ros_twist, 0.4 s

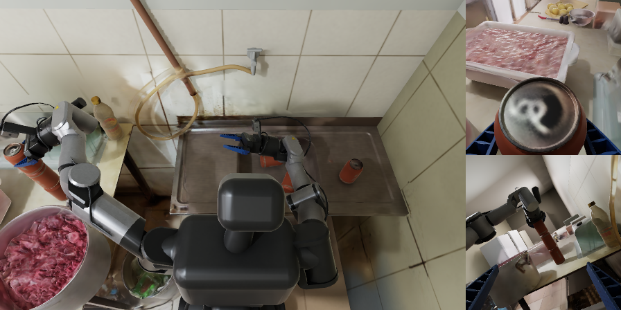R 462 45 373, -5 96 28, 86 18 -48, 100. L 326 764 464, -27 86 -43, 95 30 0, 71. Camera -190 9 1264, 55 0 -84, 0 -100 0

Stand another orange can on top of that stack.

right_twist: {linear: {x: 0.000, y: 0.000, z: 0.000}, angular: {x: 0.00, y: 0.00, z: 0.00}}
right_gripper: {position: 0.101}
left_twist: {linear: {x: 0.000, y: 0.002, z: -0.001}, angular: {x: 0.02, y: 0.00, z: 0.01}}
left_gripper: {position: 0.101}
